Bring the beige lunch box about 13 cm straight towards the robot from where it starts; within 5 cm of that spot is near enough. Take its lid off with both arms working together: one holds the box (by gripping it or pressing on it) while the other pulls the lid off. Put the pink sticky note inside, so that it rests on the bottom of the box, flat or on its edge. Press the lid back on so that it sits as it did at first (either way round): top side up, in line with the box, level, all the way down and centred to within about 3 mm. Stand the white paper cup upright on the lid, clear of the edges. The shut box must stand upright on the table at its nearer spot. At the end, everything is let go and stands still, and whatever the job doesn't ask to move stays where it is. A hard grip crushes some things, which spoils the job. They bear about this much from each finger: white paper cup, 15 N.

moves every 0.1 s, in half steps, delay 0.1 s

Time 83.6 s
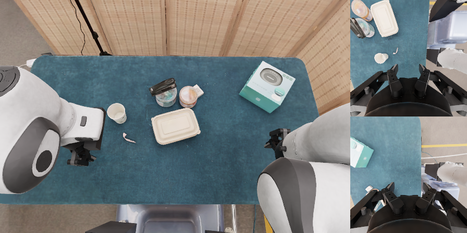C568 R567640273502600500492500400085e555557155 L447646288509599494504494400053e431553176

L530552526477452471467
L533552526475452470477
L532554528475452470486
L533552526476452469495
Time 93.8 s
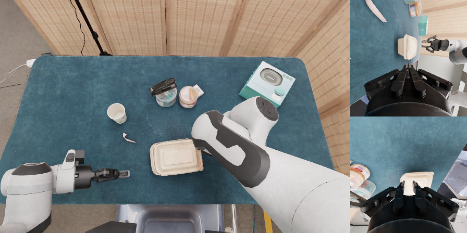C568 R526687299463593498503498400024e555551212 L461686271592539510538408510001e426551223

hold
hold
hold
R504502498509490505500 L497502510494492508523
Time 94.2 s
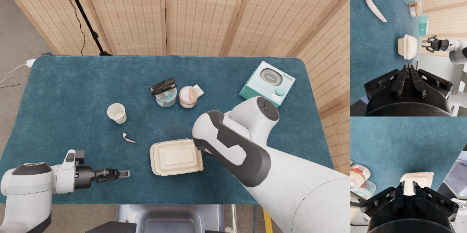C568 R526687299463593498503498400024e555551212 L461686271592539510538408510001e427551221

R508502496517482511500 L497504520489486514523
R513504493528474520500 L498504534482476526519
R516504492534464525500 L499506543477470533511
R516506492539460528500 L496508550473464540500
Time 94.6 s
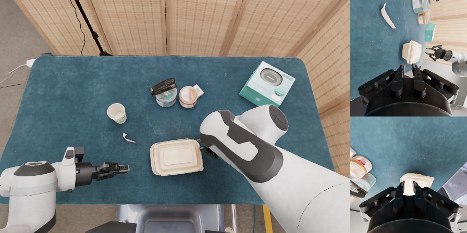C568 R529687298453588506522518404024e557551211 L459688278581555518550418528024e429549214

R516506492537460527500 L496508553471462540500
R511504496526474518500 L499506530483478525500
R511508496525474520500 L501504531483478525500
R508506493534462525500 L486510543474466533500
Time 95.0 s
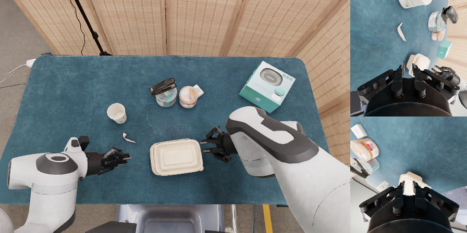C568 R531688296438578510540542418024e559552214 L457689285564574522557436551024e433548206

R515510494539458531500 L494508559470462545500
R521514496540458529500 L502508558469462542500
R508512496540458529500 L485518552469460542500
R508512496540458529500 L484518556468460544500
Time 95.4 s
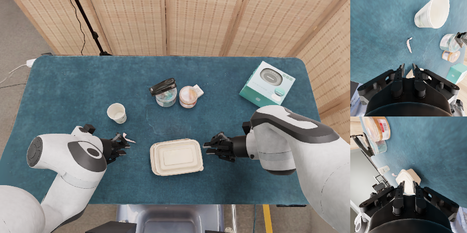C568 R534690294420559508548572450024e562556223 L456692296534592518554465576024e437549211

R512514494539458528500 L487528561467458545500e509514579
R512514492540456527500 L489542565467454548500e499520601
R508514493534462525500 L490548561471458546500e495526606
R507512495528466522500 L492552555475462541500e494528605
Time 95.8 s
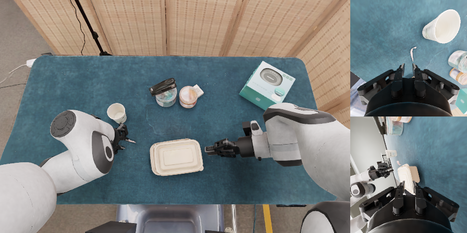C568 R536692292409542496542590488024e565563236 L454696303515599507544487589024e438551221

R505508497522476515500 L492538539482472532500e494522579
R503504500513484510500 L492524527491484521500e494516549
R501500498505494504500 L494508513498494509500
hold
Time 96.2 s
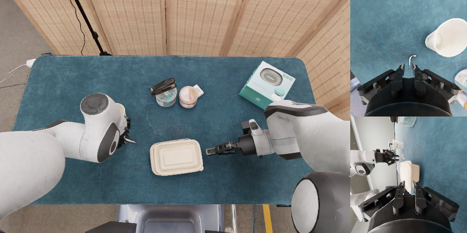C568 R537693291407535489535594503024e567568243 L453701308501600500535500594024e438554232

L501496496
L503498500
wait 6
R490512500502500501500 L506518502500500503500
R478524498503500502500 L512536504500502503500
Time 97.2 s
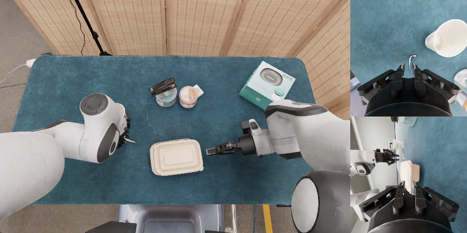C568 R536694291407535489535594503024e568569244 L454701308501600501534499594024e438554233

R476524499 L512548504
R481516498 L502546507
R487504500 L495532506
R484504498 L499526504
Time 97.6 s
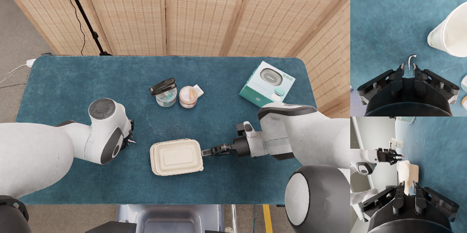C568 R532697291407534489534594504024e567570246 L455710308500600500535499594024e438557240

R481506498 L502514501
R481506498 L499506502
R490502500 L498502503499500502476
R496502499 L498502503499500502476
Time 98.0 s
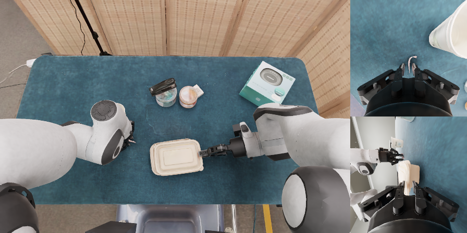C568 R529698290407534489534594504024e566570246 L455711308500600501535499594020e438558242

R500500500502500501476 L499502502499500502480
R500500500502500501476 L499502502500500500489
R500500500502500501479 L500484500
R502506501501500498488 L500466500
